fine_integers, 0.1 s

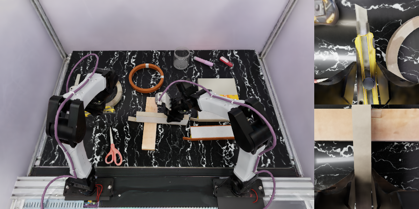R 300 -25 54, 2 70 -72, 100 -4 -1, 22. L 316 312 95, -3 63 -77, 100 7 2, 35. Camera -174 7 949, 52 2 -85, 1 -100 -2
30031,-2489,5416,-18050,-17322,-7232,2192,31619,31233,9455,-17514,-18926,-6507,3544

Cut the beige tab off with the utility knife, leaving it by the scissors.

30006,-2504,5404,-18048,-17323,-7241,0,30643,29292,12899,-18935,-20574,-5145,0
